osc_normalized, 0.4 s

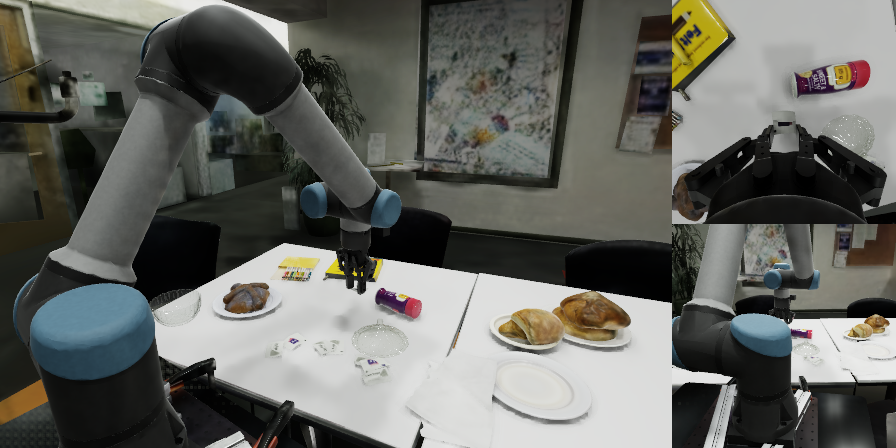R 622 36 75, -1 0 -100, -28 -96 0, 35. Camera -164 -453 512, 79 55 -28, 57 -82 -2

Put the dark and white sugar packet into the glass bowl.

[0.001, 0.000, -0.002, 0.000, 0.000, 0.000, 1.00]
